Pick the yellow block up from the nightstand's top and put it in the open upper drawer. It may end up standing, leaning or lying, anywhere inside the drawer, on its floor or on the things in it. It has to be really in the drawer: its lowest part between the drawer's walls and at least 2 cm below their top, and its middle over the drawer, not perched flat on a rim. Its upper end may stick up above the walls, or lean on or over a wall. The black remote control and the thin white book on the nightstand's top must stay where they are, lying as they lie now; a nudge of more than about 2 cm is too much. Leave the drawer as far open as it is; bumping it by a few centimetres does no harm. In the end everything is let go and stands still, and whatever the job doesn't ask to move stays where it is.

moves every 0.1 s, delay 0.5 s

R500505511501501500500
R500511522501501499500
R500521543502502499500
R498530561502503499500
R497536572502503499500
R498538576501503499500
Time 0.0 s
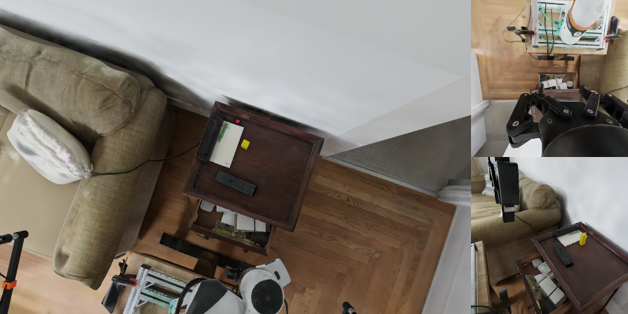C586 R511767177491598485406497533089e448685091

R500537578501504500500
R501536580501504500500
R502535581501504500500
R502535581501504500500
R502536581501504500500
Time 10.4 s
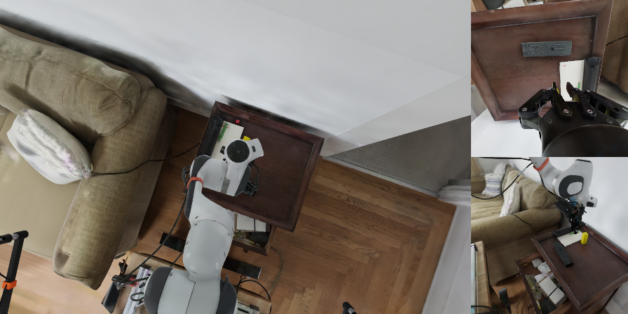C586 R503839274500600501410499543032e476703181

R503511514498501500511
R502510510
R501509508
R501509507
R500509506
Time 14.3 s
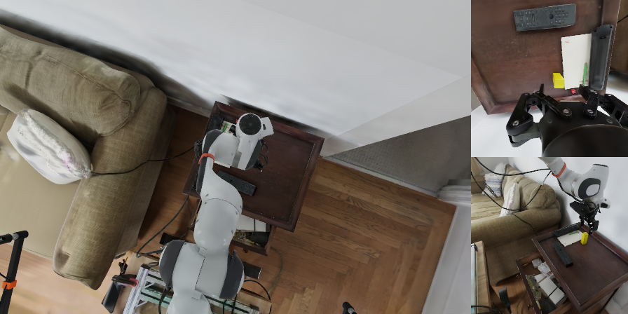C586 R512846292499600498411500546084e481722194

R504510514503501499491
R504509513502500499460
R503508513502500499460
R503509512502500499460
R503509512502500499463
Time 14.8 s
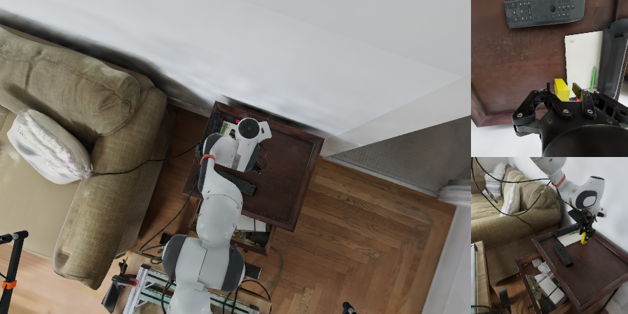C586 R512857291499600498411501546060e481727196

R503509511502500499472
R503509510502501499473
R502509508501501499473
R502508505
R501508502
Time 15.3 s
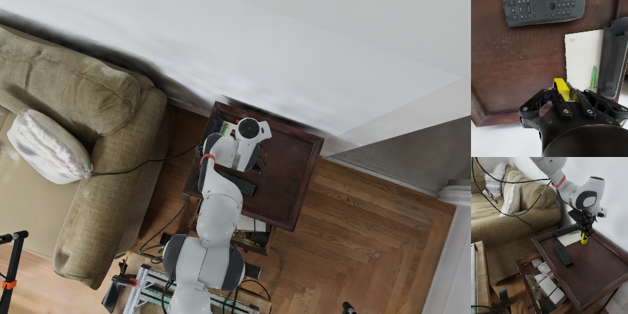C586 R512857292500600498411500546028e481728196

R501508499
R501508498
R500508498
R500508498
R500508498
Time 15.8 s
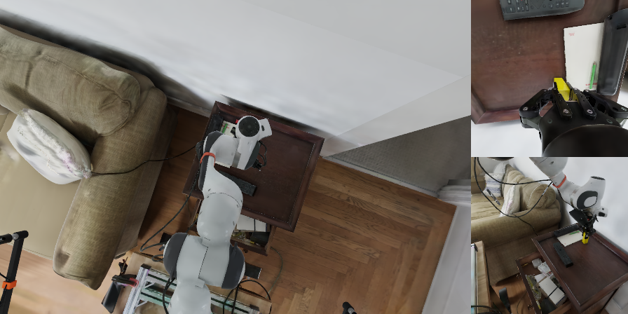C586 R513857295500600500412500547028e481730197

R500508498
R500508498
R500508498
R500508498
R500508498
R500508498500500500523
R500508498500500500523
R500508498500500500523
R501505498500500500514
hold
R501493500
R501492500
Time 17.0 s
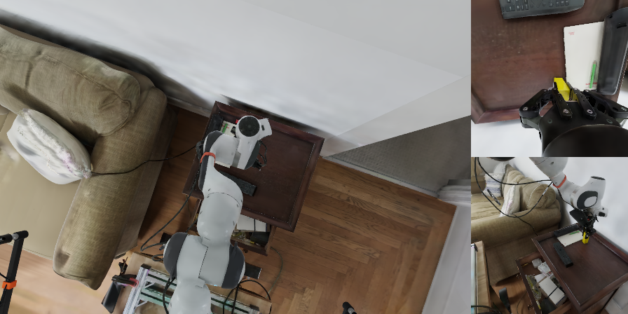C586 R513857295500600500412500547028e482730197

R500493498
R500495496
R500496496
R499497495
R499498495
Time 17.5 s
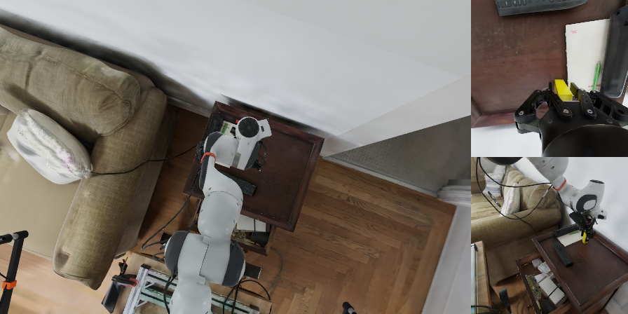C586 R513860295500600501412500547051e482732198

R500498497
R501499500
R502499503
R502500504
R503500507
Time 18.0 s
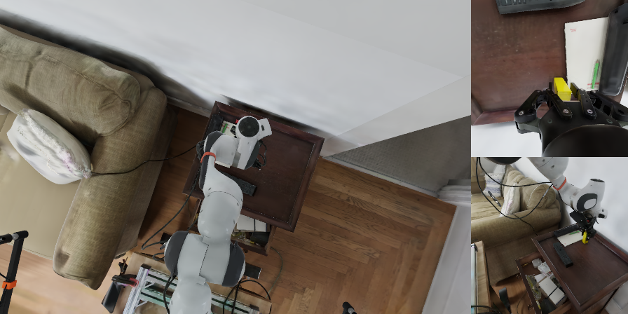C586 R513859296501600501412500547051e482732198

R504501509
R504502509
R503504508
R503506507
R502507506
R502508506
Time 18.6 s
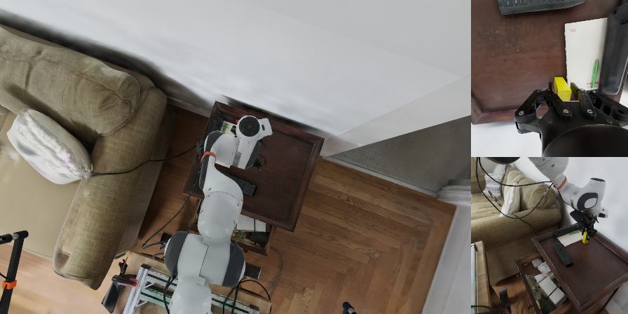C586 R513858296500600501412500547051e482731198

R502507506
R502505505
R501502504
R501500502
hold
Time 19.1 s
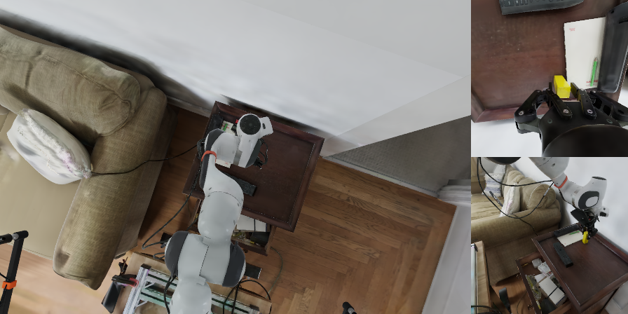C586 R514857297500600500412500547051e482732198

R500498499
R499498499
R499499498
R499499498
R499499498
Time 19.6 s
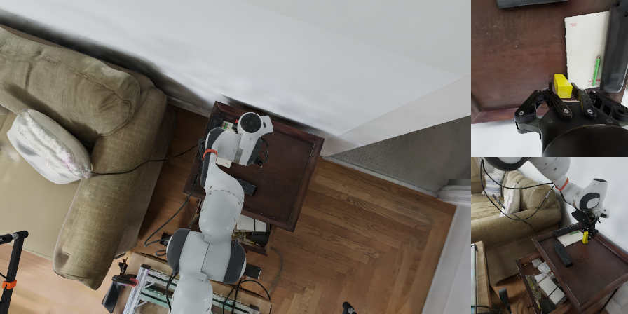C586 R514859298500600500412500547051e482735199

R499499498
R499499498
R499499498
R499499498
R499499498
R499499498
R499499498
R499499498
R500498498
R500498499
R500498499
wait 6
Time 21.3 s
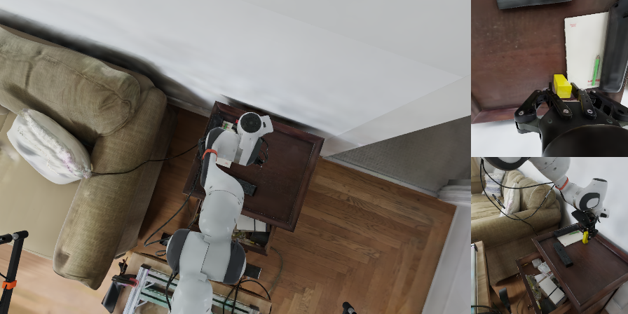C586 R514859298500600500412500547051e482735199

R501500501500500500460
R501500501500500500460
R501500501500500500460
R501500501500500500463
R500500501500500500473
R500500501500500500473
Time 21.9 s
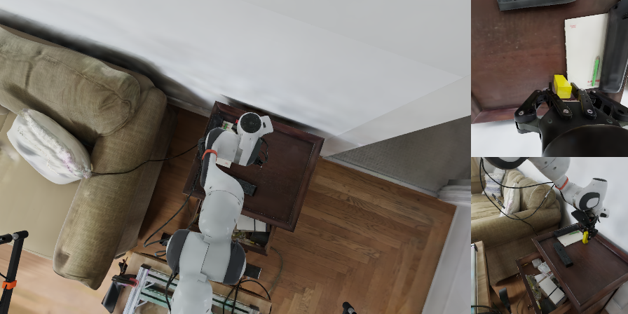C586 R514859298500600500412500547049e482734198

R500500501500500500473
hold
hold
hold
hold
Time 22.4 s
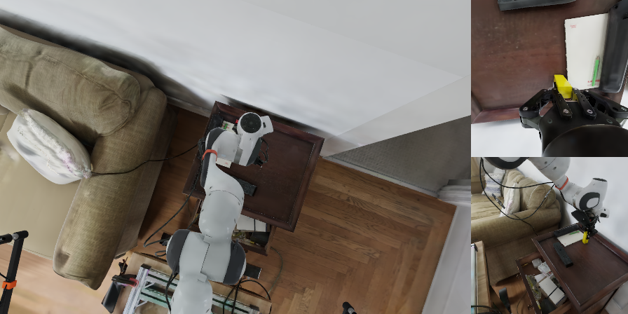C586 R514859298500600500412500547028e482734198

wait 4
R501488501
R501475501
R496454491
R490436480
R479443455499499500490
R468455433498498500490
R460475415498497500490
R456489408500496500490
R455496405501496499490
R457497405501496499490
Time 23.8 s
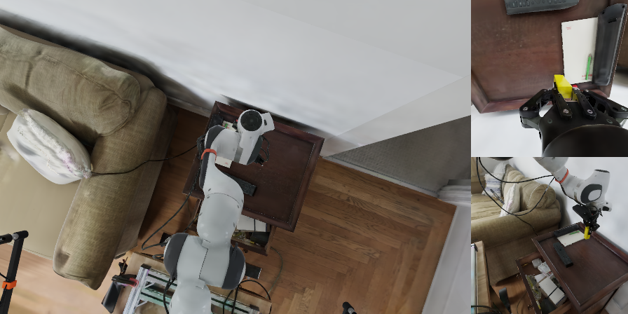C586 R514847299500600502411500546028e481727196

R458495406501496499490
R459492409502496499490
R460491411503497499490
R461490412503497499490
R462493414503497498490
